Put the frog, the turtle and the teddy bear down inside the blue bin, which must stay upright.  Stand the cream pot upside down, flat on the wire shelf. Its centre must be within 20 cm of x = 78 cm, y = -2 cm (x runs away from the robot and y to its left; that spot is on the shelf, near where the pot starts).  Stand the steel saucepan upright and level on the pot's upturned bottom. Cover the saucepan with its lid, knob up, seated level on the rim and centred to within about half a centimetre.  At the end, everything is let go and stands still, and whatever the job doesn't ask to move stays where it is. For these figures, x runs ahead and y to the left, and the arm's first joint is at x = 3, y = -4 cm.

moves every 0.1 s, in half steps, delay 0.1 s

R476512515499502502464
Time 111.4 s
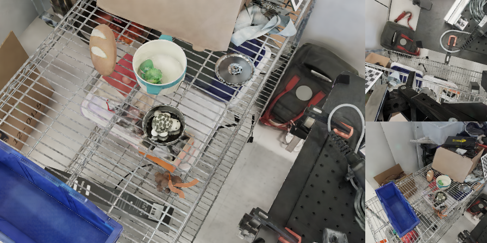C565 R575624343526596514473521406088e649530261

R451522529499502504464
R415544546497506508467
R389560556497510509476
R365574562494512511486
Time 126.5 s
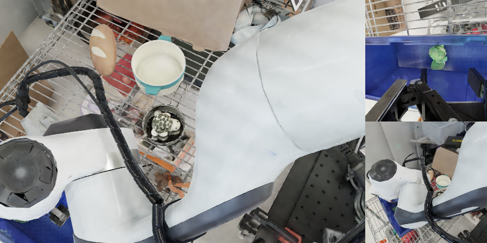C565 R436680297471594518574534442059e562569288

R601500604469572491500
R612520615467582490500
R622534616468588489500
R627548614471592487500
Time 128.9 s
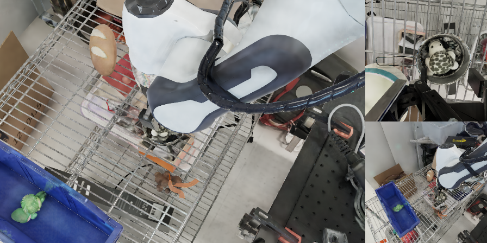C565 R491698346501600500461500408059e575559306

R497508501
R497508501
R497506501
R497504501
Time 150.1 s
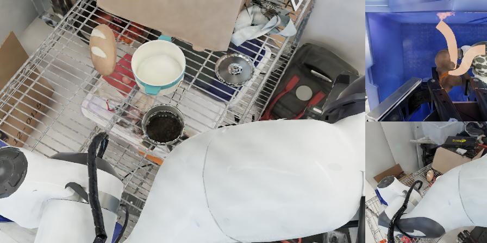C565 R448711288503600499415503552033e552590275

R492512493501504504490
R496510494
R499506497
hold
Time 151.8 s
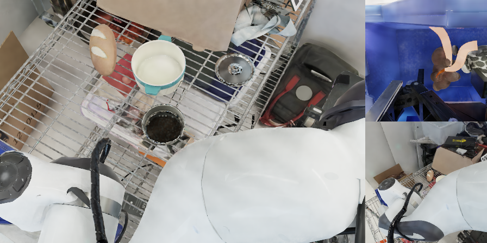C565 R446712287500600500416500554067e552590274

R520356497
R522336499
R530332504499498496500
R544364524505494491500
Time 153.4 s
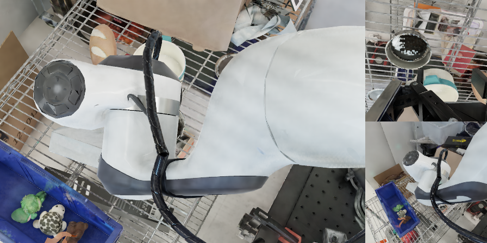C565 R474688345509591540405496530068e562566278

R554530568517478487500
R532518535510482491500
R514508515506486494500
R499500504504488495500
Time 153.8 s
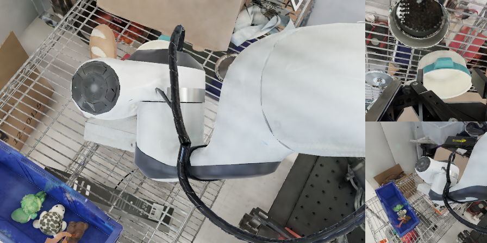C565 R483693356511588547403499524068e561567279

R494496500503488497500
R494496500503490497500
R495498502503490497500
R499498504501492496500
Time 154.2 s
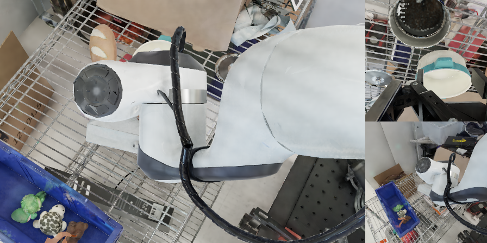C565 R483693356510587548402499522068e561567278

R499500502501494498500
hold
hold
hold
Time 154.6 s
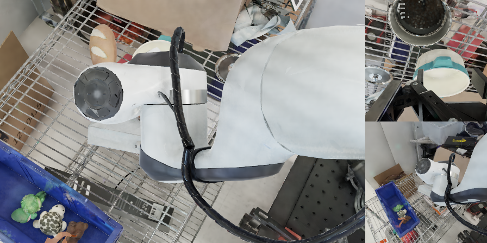C565 R483693356510587549402500519068e561567278

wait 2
R492516512
R480534525
R481560536
R481586542500504500500
R482588538
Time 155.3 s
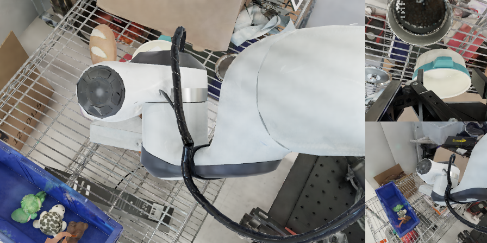C565 R483695359510586549402500519068e560569280

R484582533
R489562519
R494546506
R492528499
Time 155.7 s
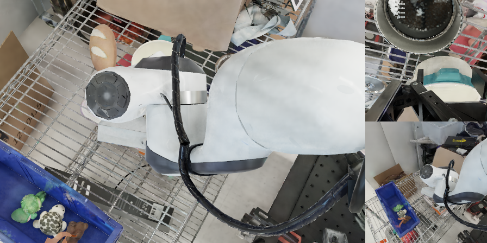C565 R484705363511586550402502518068e557576283

R488518498497504503500
R488514498497506503500
R488512498497506503500
R488512498497506503500
R488512498497506503500
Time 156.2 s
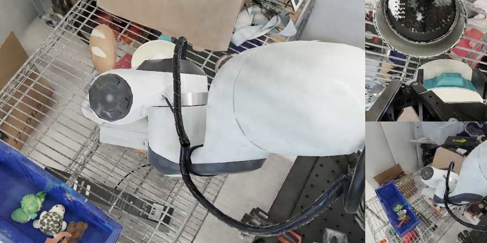C565 R485707363511586550402502518068e556577283

R488512498
R491510501
R496508501
R499504502
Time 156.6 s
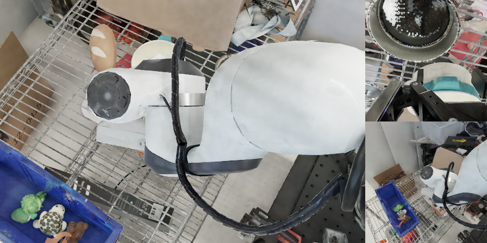C565 R483708363510587549402500520068e556578283

hold
hold
R503496497
R503496497
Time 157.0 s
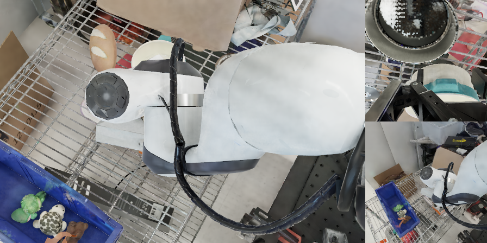C565 R483709363510587549402500520068e556579284

R503496497
R503498499
R503498499
R503498499
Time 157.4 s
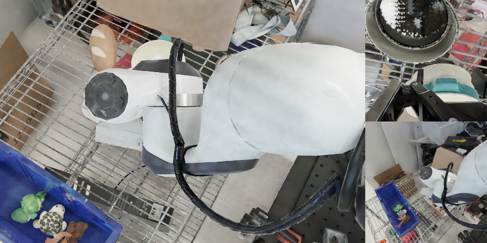C565 R483708363511587549402501520068e556579284

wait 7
R503496499500500500460
R503496499500500500460
R503496499500500500460
R503496499500500500460
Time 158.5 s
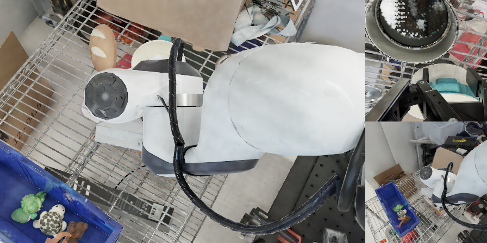C565 R483708363511587549402501520050e556579284

R503496499500500500460
R503498499500500500463
R503498499500500500473
R503498499500500500475
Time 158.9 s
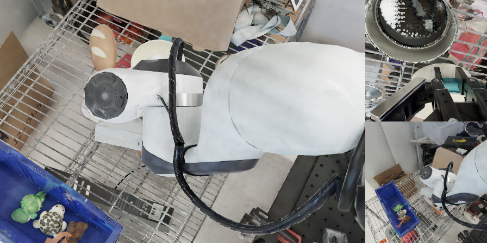C565 R483708363511587549402501520025e556579284

R503498499500500500475
R503498499500498500475
hold
hold
hold
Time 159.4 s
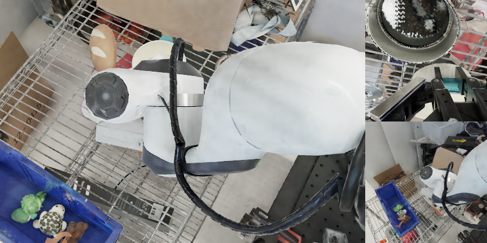C565 R483708363511587548402501521025e556579284

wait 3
R497478503
R497454503
R490418499492502504490
R486390493485504507490
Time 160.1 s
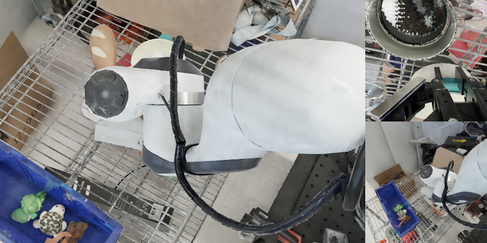C565 R482705363510587548402500520025e557576284

R473378480464512512490
R462376469443520518490
R443384458419528524490
R420386456406532530490
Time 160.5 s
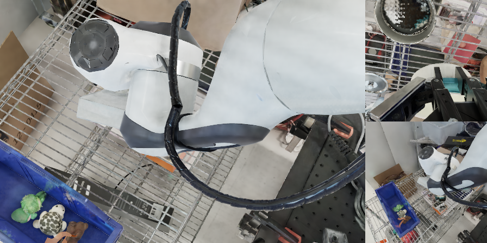C565 R479689360507594534404497528025e563567288

R401400456399536538490
R390416456396538546490
R386444457399538557490
R383466460402540565490
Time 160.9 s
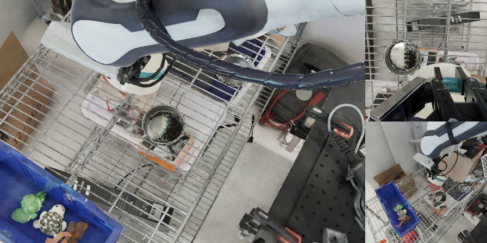C565 R468672352490598486412497547025e571563303

R387490466408540573490
R392504470410540578490
R395508479414542580490
R401510486415542578490
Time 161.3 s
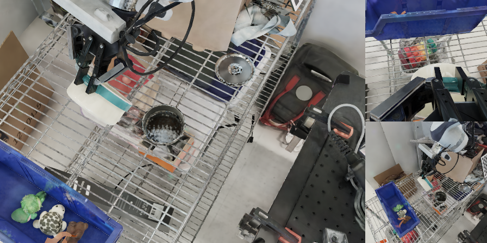C565 R454667343453572449424496564025e575568317

R420518499428534563490
R433522508443528552490
R450534522462520535490
R458540528474514525490
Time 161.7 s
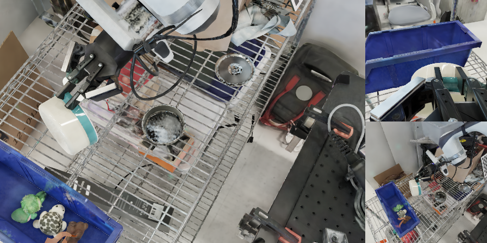C565 R445671338430536439434499575025e578580329

R472542537484510515490
R481540542489510513490
R490534545490510511490
R496530547490508509490
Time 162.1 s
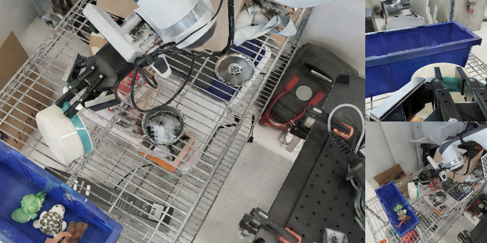C565 R443678337427530439436500577025e577588332

R501532549493508508490
R506540549494508506490
R510548550495508507490
R512554549496508505490
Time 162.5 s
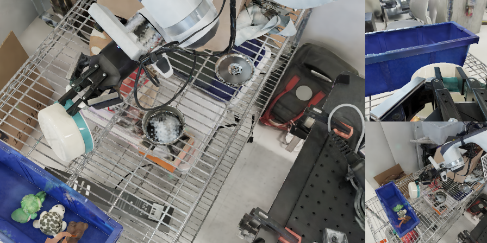C565 R444679339426527438436500577025e578591333

R516562550497508503490
R518570551499508502490
R522576552500508500490
R523582553503508499490
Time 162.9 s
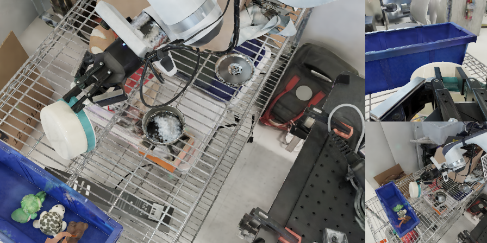C565 R446680342426524438436500577025e579593335

R533590556504508495490
R540598559507506492490
R556608569514506484490
R570616578520506480490
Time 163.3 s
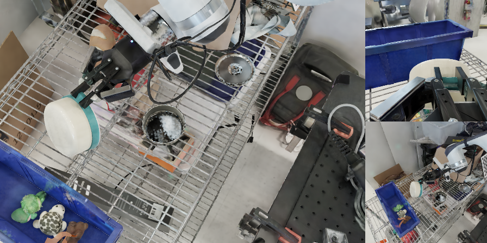C565 R449682346425523438437501577026e580594336

R586630586529504468490
R597636592533504461490
R595638590538506454490
R591628584539506450490
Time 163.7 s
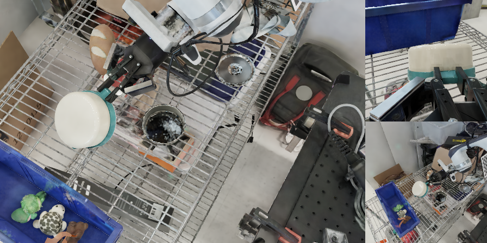C565 R461696355429539441436499577026e581594337

R572604571533508455490
R557584559527508461490
R543562547520508469490
R534550536515506476490
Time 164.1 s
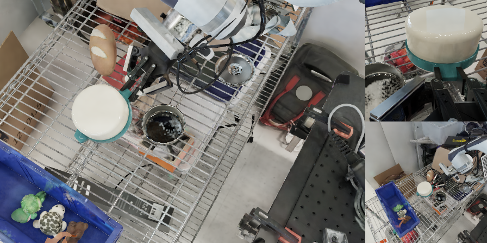C565 R469709363437559449436499577026e579594335

R528538529511506483490
R523530525507506488490
R522524523503508491490
R520522522501508490490
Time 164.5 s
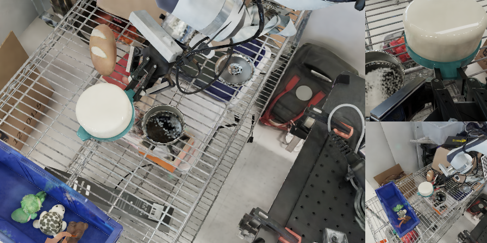C565 R471712364440564452436498577025e578593334

R519522519501508490490
R517520519501508492490
R514518515503506492490
R509512510502504494490
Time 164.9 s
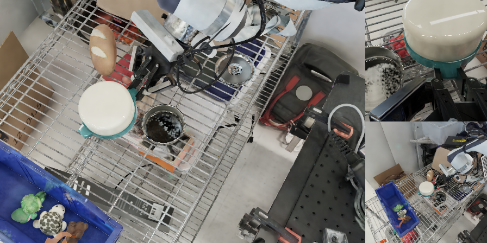C565 R472713366441566453438500578025e578593334

R504508506
hold
hold
hold
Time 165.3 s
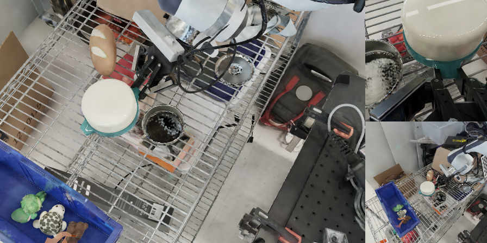C565 R474715367442567455439500579025e577593334

hold
hold
R497498497499500502517
R497500497499500502517
R497498497499500502517
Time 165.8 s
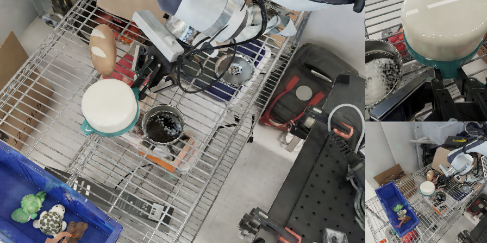C565 R474715367442568455439500579025e577593334

R497498497499500502516
R519482505499500502507
R541466510
R561444513508494501500
